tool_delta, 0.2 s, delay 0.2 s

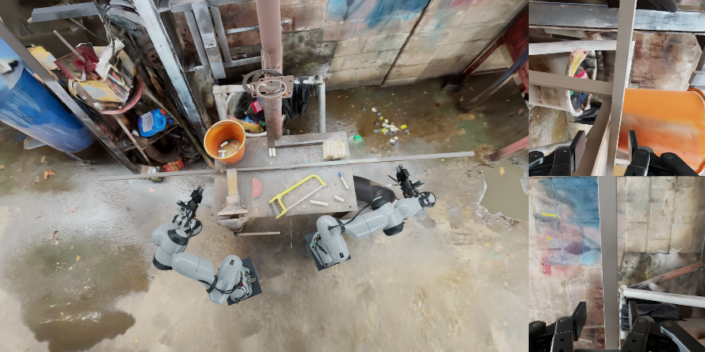R 839 1876 610, -25 0 97, 0 100 0, 50. L -557 1872 470, 34 12 93, -8 -99 15, 50. Camera 1889, -5 96 28, 100 6 0

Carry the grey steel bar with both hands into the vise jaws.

R500500500500500500501 L521504546490506509501
